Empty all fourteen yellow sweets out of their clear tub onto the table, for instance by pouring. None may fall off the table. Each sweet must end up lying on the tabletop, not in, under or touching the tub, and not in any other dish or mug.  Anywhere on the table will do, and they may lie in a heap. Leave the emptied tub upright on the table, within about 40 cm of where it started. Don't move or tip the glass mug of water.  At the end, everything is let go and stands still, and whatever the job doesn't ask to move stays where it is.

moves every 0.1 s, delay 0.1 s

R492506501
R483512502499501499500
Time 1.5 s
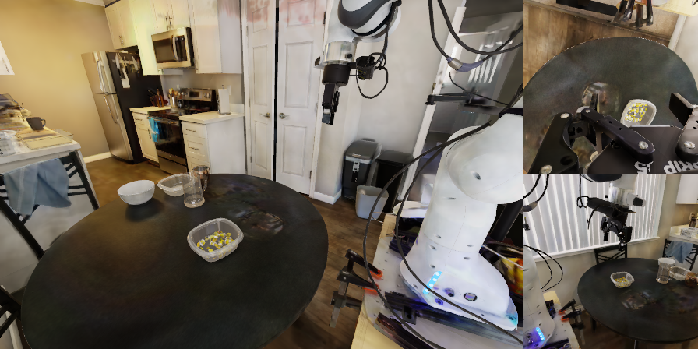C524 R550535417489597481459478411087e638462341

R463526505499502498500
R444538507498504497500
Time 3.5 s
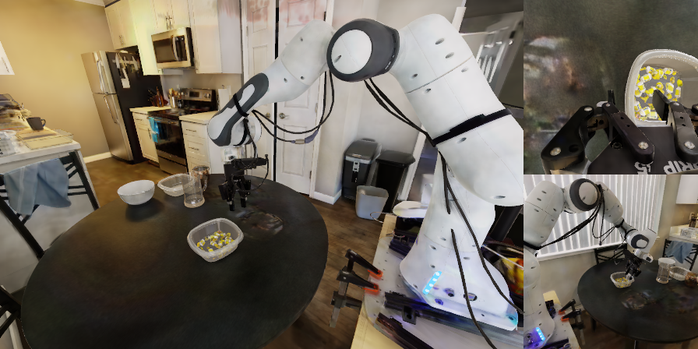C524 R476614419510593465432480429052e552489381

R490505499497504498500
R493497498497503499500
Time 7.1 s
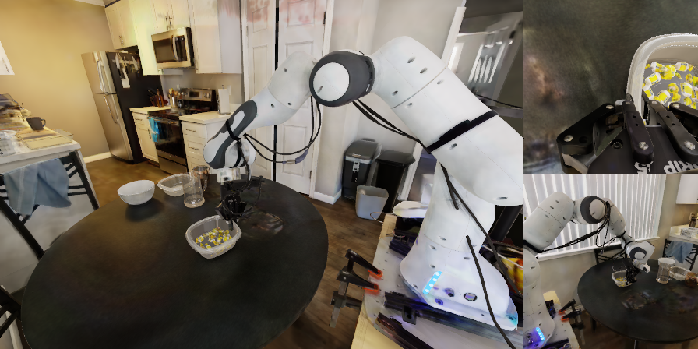C524 R470628415506592461426478436012e547498383

R510469495
R513479495500499497490
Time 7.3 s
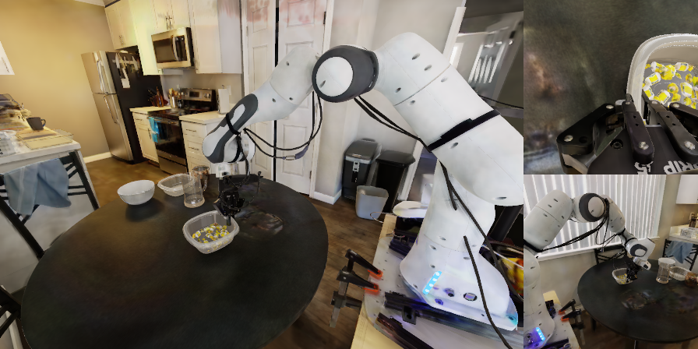C524 R469623415504592461426477436012e548496383

R515487495500499496490
R516492496500499496490
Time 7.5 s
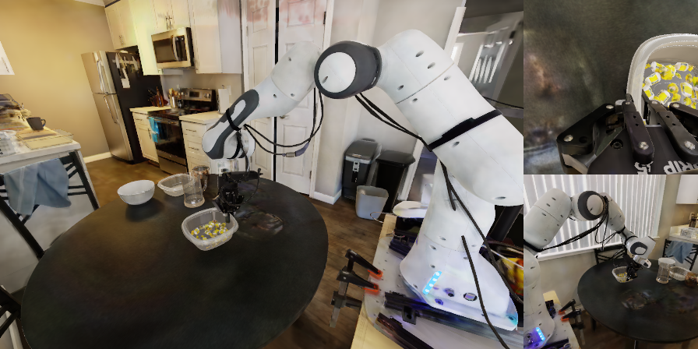C524 R469622415504592461426476437012e548495382

R515493496500499496490
R514492497500499496490
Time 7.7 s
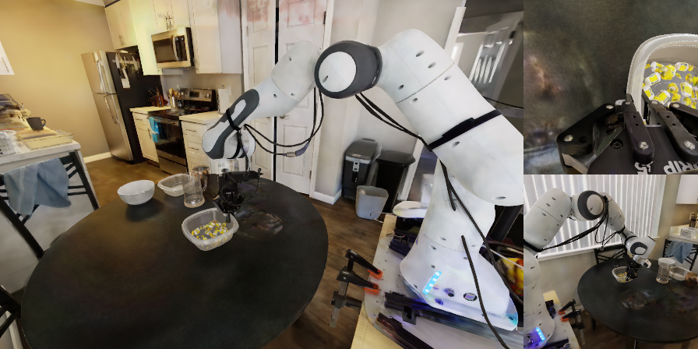C524 R470622415505592461426477437012e548495382

R512492497501499497490
R509493498
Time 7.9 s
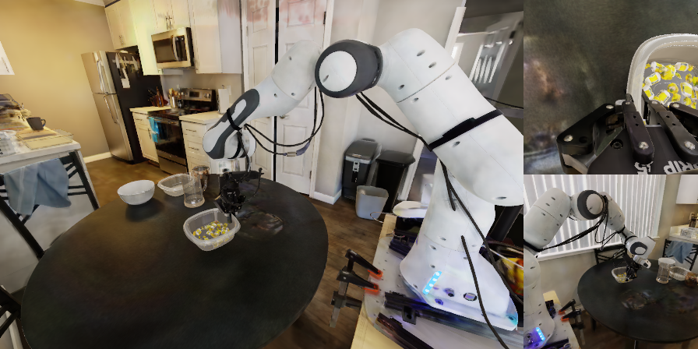C524 R471621414506592460426477437012e548494382

R505495499
R503498499
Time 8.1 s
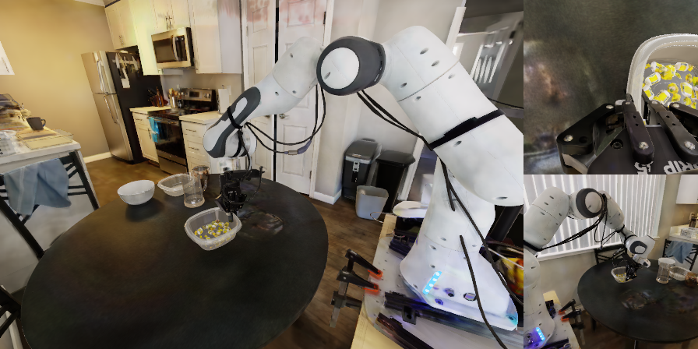C524 R472620414507592461426479436012e549493381

hold
R500502501
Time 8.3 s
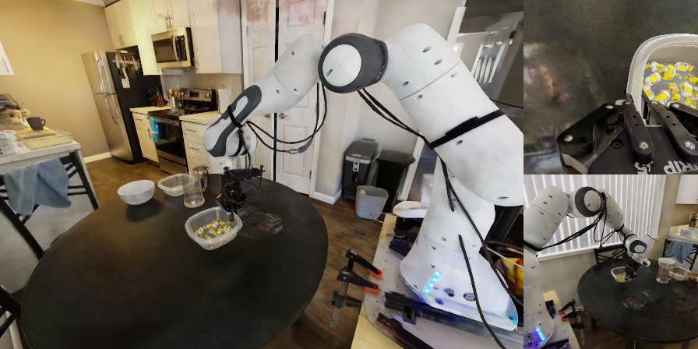C524 R473619414508592461426479436012e549492381

R499503502
R498502502
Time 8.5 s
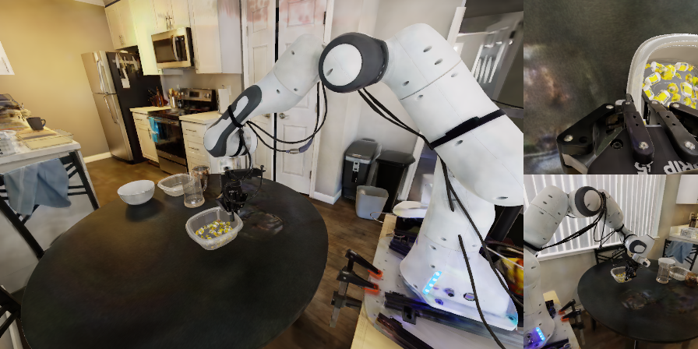C524 R473619414508592461426479436012e550492381

R497502502
R497502502
R497502502
R497502501
R497502502
R498499504503500500490
R499496506506501500490
R502487513514504499490
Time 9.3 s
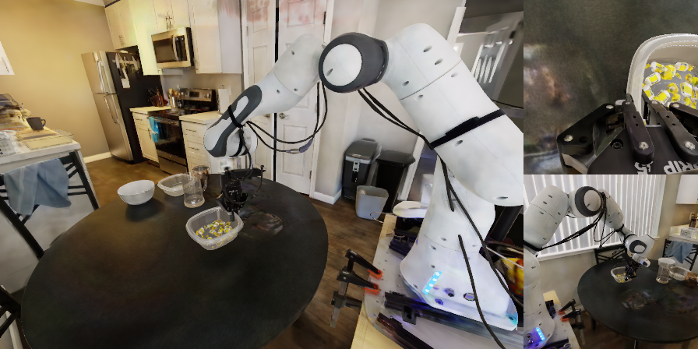C524 R473619414508592462426480436012e549492381

R505478518521506498490
R510470520527507497490
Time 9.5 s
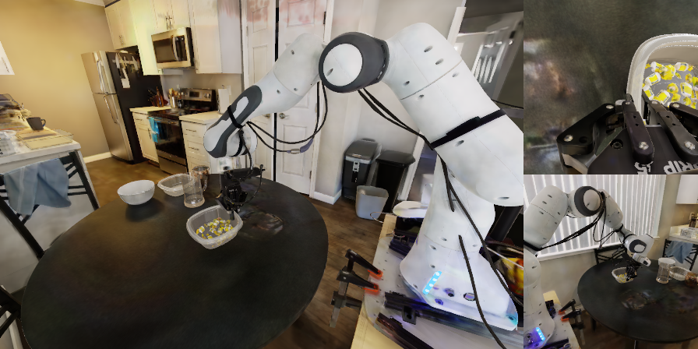C524 R473619417508594468425485436012e549491379

R513465519530508496490
R515468517532509496490
